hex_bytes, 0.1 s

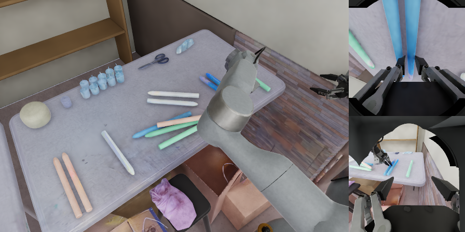R 556 690 704, -72 27 64, 67 2 74, 98. L 219 817 771, -4 91 42, -73 26 -63, 26. Camera 834, -1 79 61, 100 1 0

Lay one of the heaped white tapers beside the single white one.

8008008008008008000007CA7FF78F800800800BA5
